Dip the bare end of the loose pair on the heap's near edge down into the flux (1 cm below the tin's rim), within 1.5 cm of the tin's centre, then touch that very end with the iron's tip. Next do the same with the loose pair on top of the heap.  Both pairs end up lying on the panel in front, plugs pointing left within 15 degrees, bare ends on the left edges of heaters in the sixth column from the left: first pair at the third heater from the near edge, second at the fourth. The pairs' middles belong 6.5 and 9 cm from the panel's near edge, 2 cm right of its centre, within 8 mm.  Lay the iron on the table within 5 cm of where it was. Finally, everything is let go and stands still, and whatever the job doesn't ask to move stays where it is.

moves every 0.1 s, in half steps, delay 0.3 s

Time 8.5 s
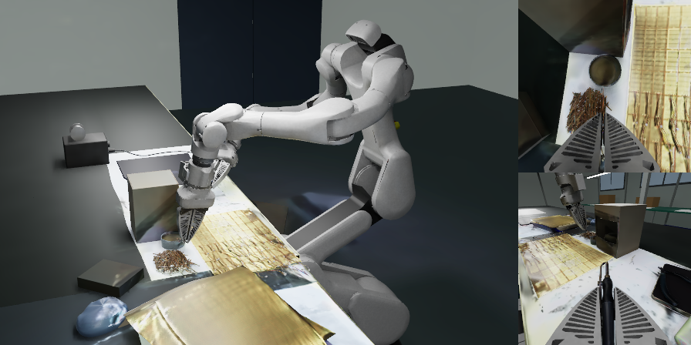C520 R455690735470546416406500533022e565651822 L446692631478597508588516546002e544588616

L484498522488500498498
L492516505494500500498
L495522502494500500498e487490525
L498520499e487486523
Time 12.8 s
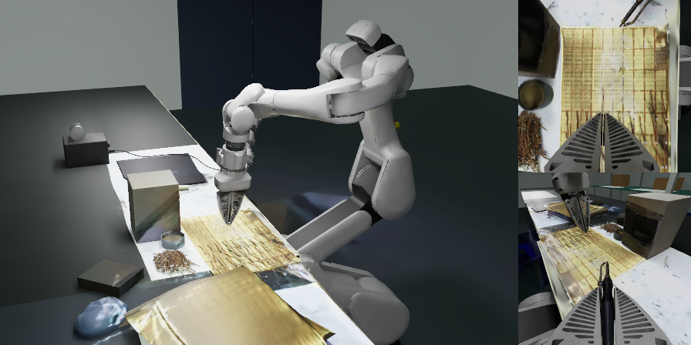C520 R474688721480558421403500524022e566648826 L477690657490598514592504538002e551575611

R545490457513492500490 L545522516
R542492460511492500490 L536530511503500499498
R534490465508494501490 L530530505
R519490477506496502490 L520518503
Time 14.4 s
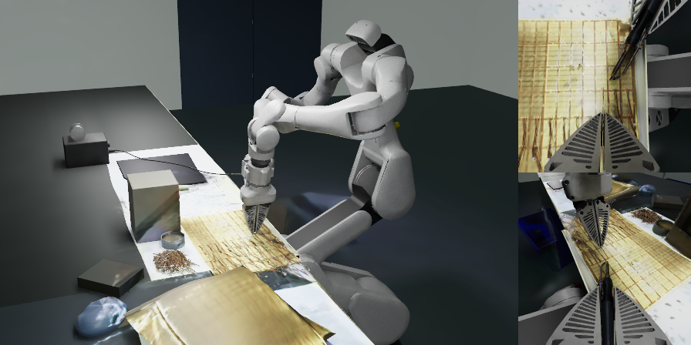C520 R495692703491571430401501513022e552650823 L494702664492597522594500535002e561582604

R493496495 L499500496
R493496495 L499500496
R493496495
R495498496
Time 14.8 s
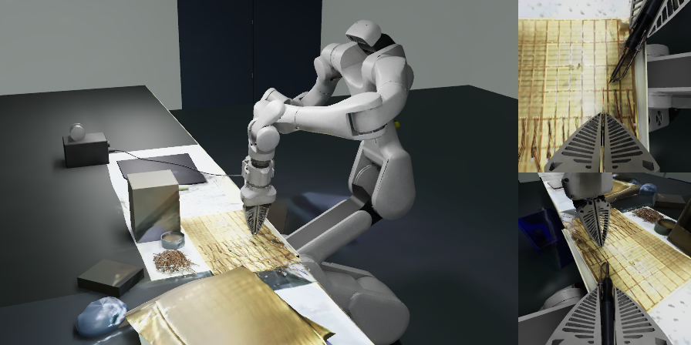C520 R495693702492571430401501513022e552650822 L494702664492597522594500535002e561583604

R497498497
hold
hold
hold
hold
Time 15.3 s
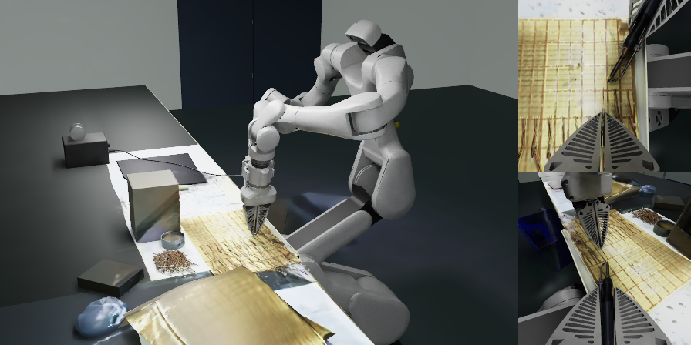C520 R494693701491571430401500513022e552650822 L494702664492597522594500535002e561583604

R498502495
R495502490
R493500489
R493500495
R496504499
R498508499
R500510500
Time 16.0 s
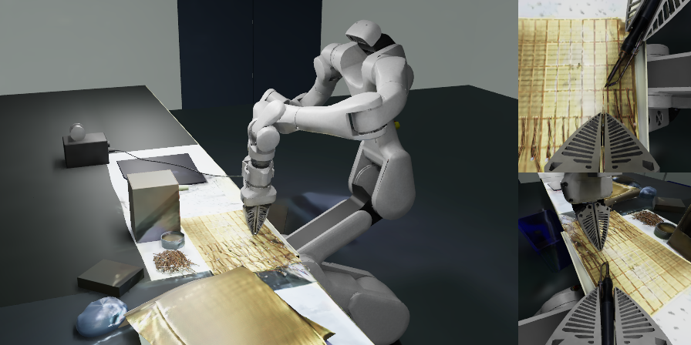C520 R494693699491570430401500512022e551651821 L494702664492597522593500535002e561583604

R499510502
R499508502e492494505
R499504502e492494505
R506502500
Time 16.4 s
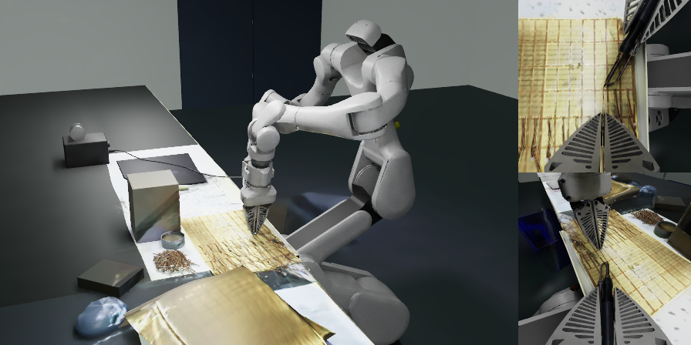C520 R493694699491571430401500513022e550651821 L494702664492597522593500535002e561583604

R505500498
R504500499
R504500499
R504500499
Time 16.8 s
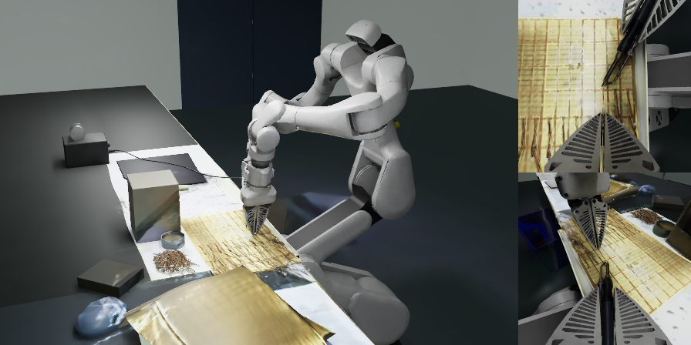C520 R493694699490571430401500513022e550650821 L494702664492597522593500535002e561583604

hold
R502488505
R501474509
R503468520 L500500500500500500514
R501470532 L500500500500500500512
R509478535 L500500500500500500510
R511482534
R509494522e500484519 L494472498
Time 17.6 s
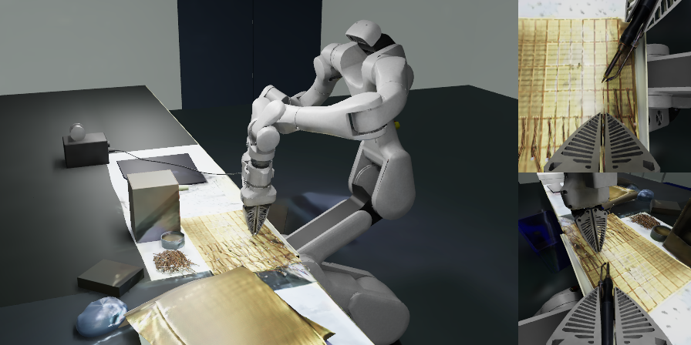C520 R493689701490570429401499513022e549649822 L494702664492597522593500535008e561583604

R505502510e495488513 L489444496
R499504504 L471444475501498504500
R495500502 L457460459504498508500
R495500502 L455470454503498510500
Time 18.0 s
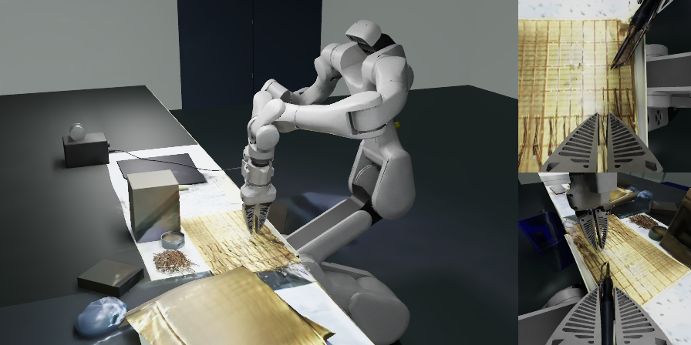C520 R495685706491571430401500512022e550647826 L494699664492597522594500535013e561581604

L454482450503496510500
Re491490507 L453492447503496510500
Re488490509 L451496442502496511500
L469498463502498507500
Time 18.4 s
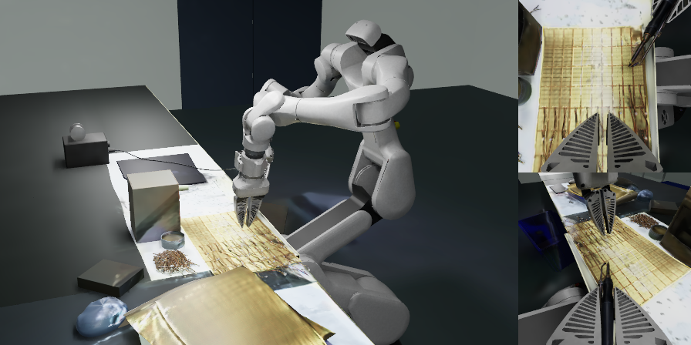C520 R494686706491571430401500513022e550646827 L486692656487596523593504537013e564577603

L469500461502498507500
L461500454504498508500
L455500443505496510500
Re488488509 L469500463504498508500
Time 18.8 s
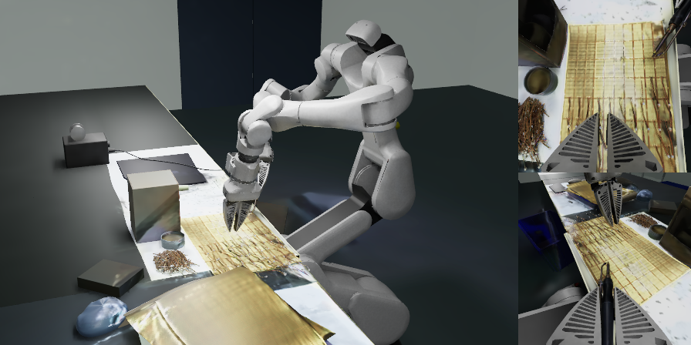C520 R494686706491571430401500513022e549645828 L478691647480595524592509539013e567577602

Re486486510 L467498462502498507500
L458496453503496510500
L450496444503496510500e500520500
L468500465502498507500e500518500
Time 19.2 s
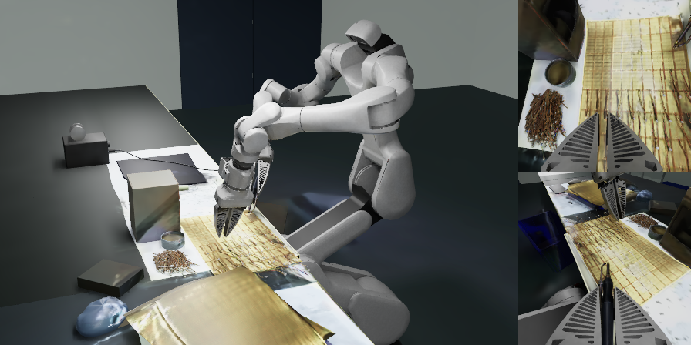C520 R494686706491571430401500513022e549644829 L471691637475593525590514541013e568578601

L477512470502498505500
L464504459504498508500
Re486488510 L451498446505496510500
Re486486510 L465498468504498508500
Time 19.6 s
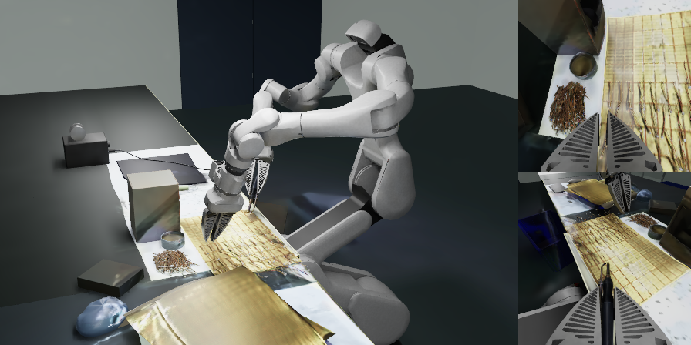C520 R494686706491571430401500513022e548643829 L462690628468591525588519543013e568580601

L468502471502500507500
L460502469504500508500
L460502464502498507500
L467504473
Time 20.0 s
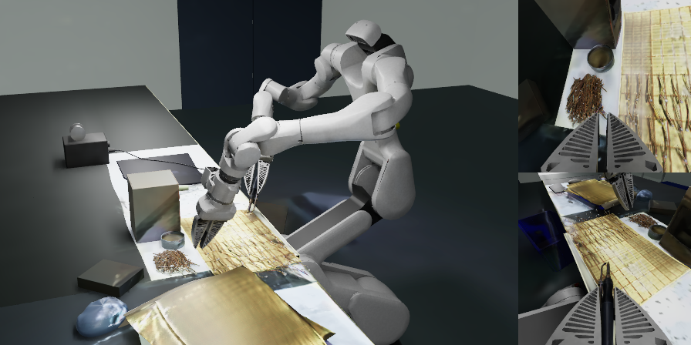C520 R494686706491571430401500513022e547642831 L455690619463589526586522546013e566582602

Re488488509 L476502485503500503500
Re487486508 L478504490e484516509
L483506494
L488512498
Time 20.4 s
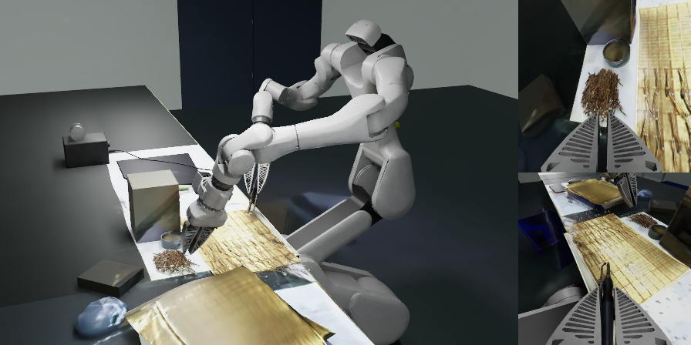C520 R494686706491571430401500513022e547641831 L448691611459587526584526547013e562584604

L488510498
L488506498
L490504498
Re489488507 L492504499
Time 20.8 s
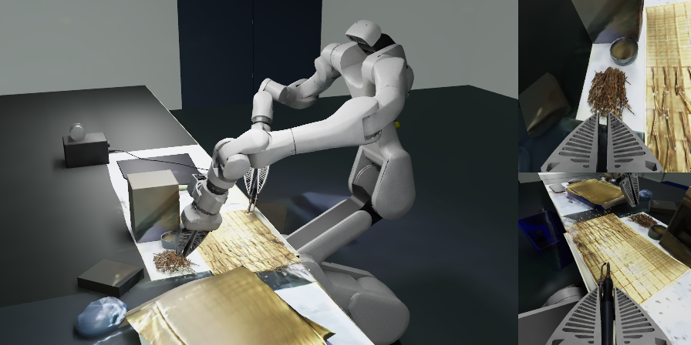C520 R494686706491571430401500513022e546640832 L445692609458587527584526548013e559586605

Re488486509 L490504498
L491504501
L494502504
L498500506
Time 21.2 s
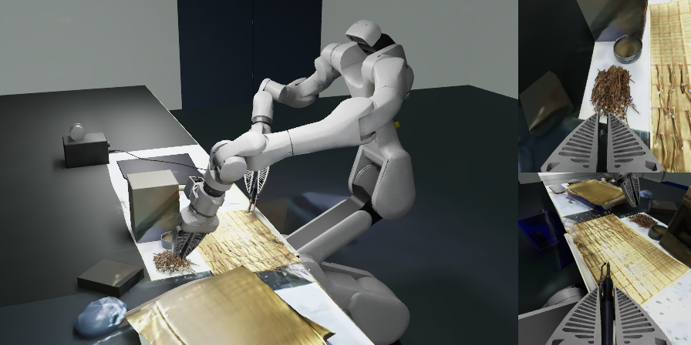C520 R494686706491571430401500513022e546639833 L443692607458587527584526548013e556586607

L500500506
L500500506
L499500504
hold
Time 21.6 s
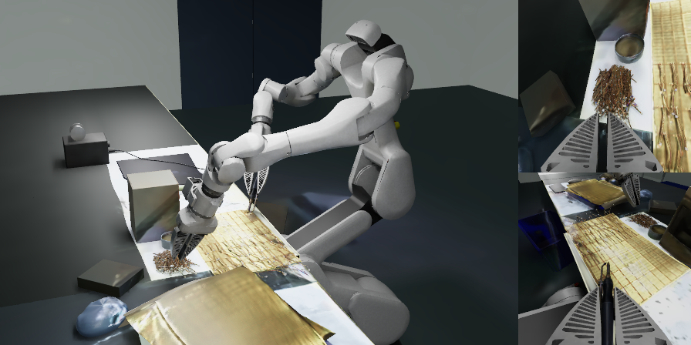C520 R494686706491571430401500513022e545638833 L443693607458587527584526548013e555587608

hold
hold
hold
L490510511
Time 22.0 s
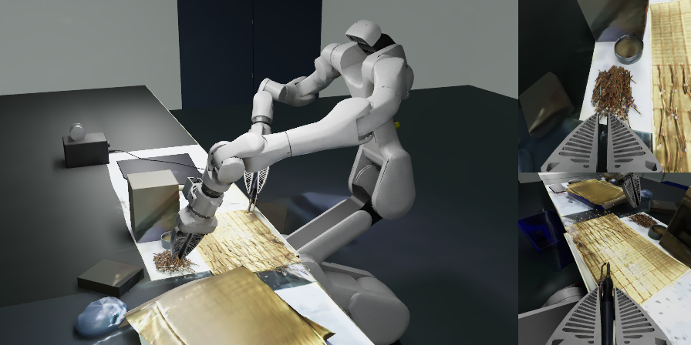C520 R494686706491571430401500513022e545638833 L443693608458587528584526547013e555587608

L479522522
L476528525
L479528522
L487524512
L492522504
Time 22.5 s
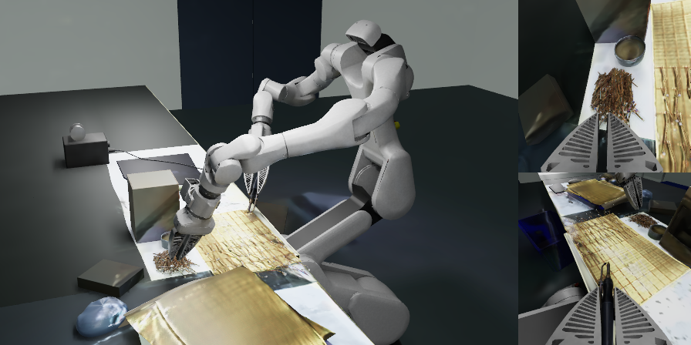C520 R494686706491571430401500513022e545638833 L440695610458587528585525547013e553588609

L496518499
L498514499
L499508497
L501504498
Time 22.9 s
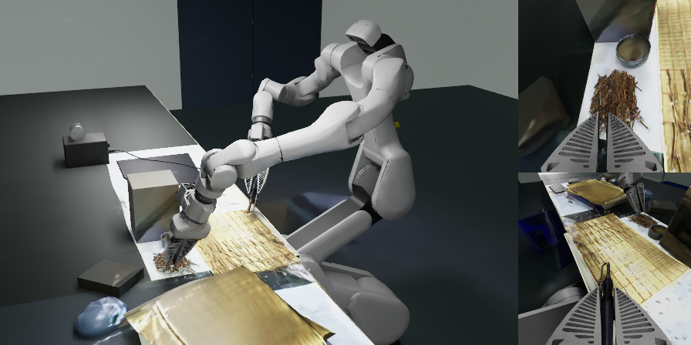C520 R494686706491571430401500513022e545638833 L438699612458587528584525547013e549590612

L501504498498500499487
L501504498498500499487
hold
hold
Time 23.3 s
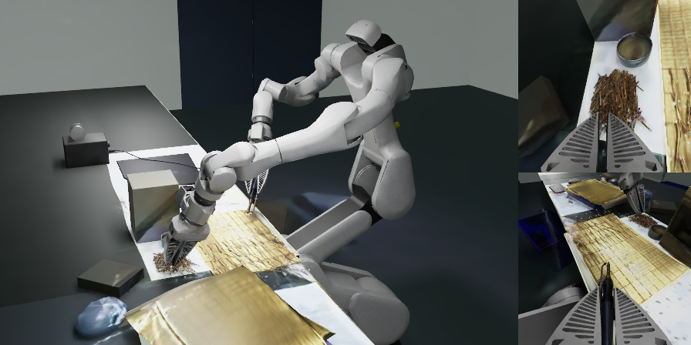C520 R494686706491571430401500513022e545638833 L437700612458586528584526547008e548591613

hold
L501488503
L504474506
L498460510
L492454516
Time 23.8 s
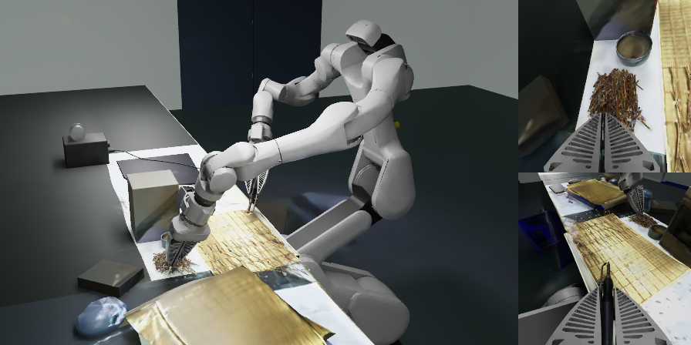C520 R494686706491571430401500513022e545638833 L437700613459587528585526547003e548591612

L493468514
L496484505
L498494499
L498494499
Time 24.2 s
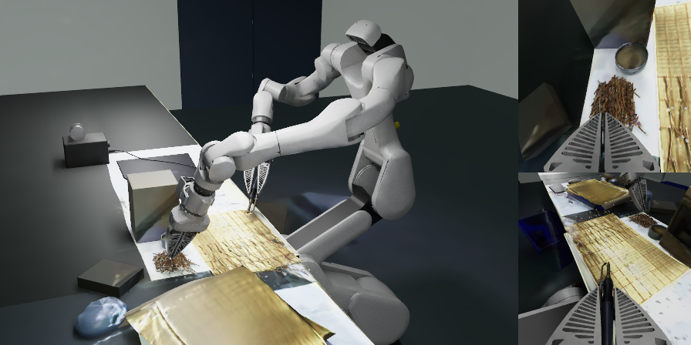C520 R494686706491571430401500513022e545638833 L437695615459587527585526546003e550588611

L500494500
L500496500
L498496499
hold
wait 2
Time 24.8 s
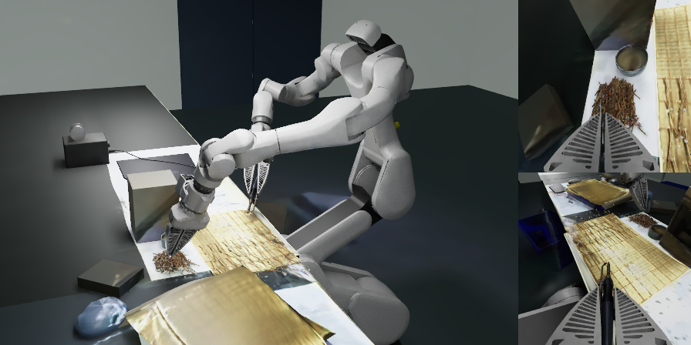C520 R494686706491571430401500513022e545638833 L437694616459587527585526546003e550587611

hold
L502496518493496495497
L503490533487494489497
L504484553478492484497
L502480560471488479500
L499476572470488478500
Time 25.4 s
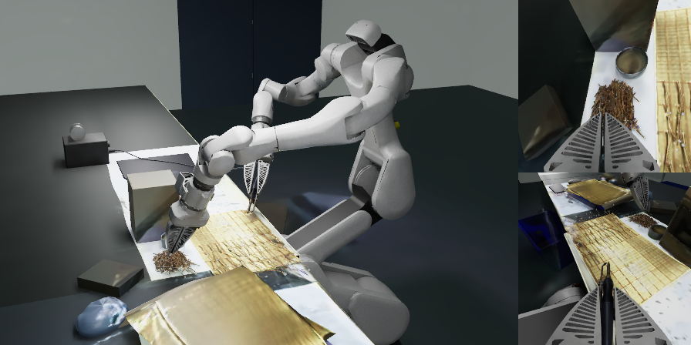C520 R494686706491571430401500513022e545638833 L437693618460588524584525548002e549586611

L497472573470488478500
L500500500500500500500
L500500500500500500500
L517512487494494494500
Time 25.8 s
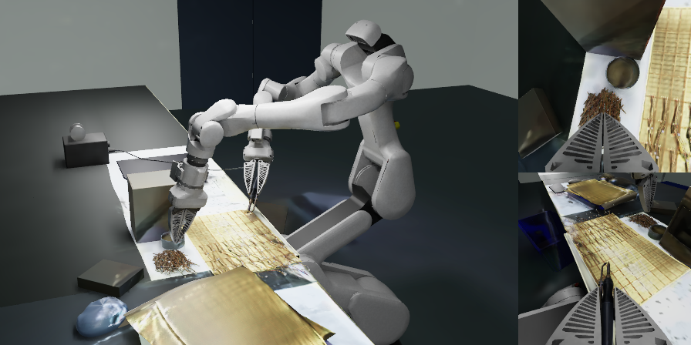C520 R494686706491571430401500513022e545638833 L439691629474596505583520552000e541581618

L502498518495500496500
L495496496
L498500493
L498500493
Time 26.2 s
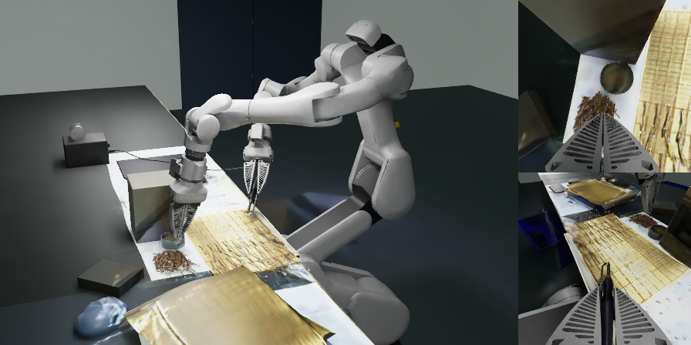C520 R494686706491571430401500513022e545638833 L440690632476597503583519552000e538579622

L498500493
L499500496
hold
hold
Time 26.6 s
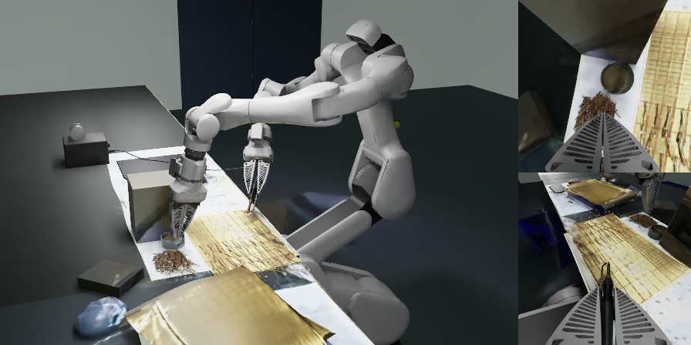C520 R494686706491571430401500513022e545638833 L440690631476597503583519552000e538579622

hold
L500502489501506504514
L499504478504514508506
L500506466507522511505
L500508458510528514500
L502508452509530516505
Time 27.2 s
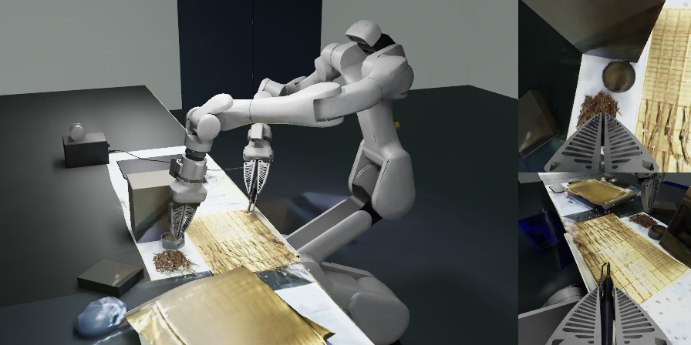C520 R494686706491571430401500513022e545638833 L440690630474597504584521550004e539579620

L502510452510526514505
L503508467507516509500
L503506474504514508500
L501504479504514508500
